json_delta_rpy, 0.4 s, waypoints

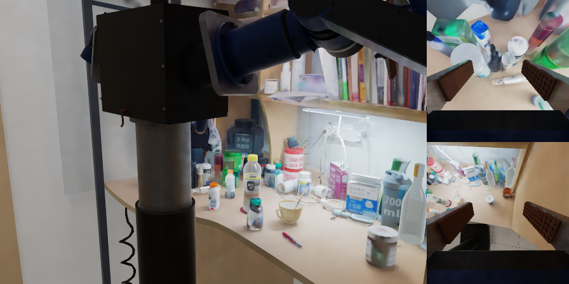R 293 -464 573, 54 4 -84, -2 -100 -6, 75. L 483 498 177, 30 54 -79, 84 -54 -4, 74. Base. Camera -577 -767 616, 66 72 -22, 73 -68 0

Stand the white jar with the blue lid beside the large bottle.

{"right": {"position": {"x": 0.0, "y": 0.0, "z": -0.1}}, "left": {"position": {"x": 41.0, "y": 135.8, "z": -5.8}, "rotation": {"roll": -5.1, "pitch": 4.8, "yaw": -6.6}, "grip": 1.00}}
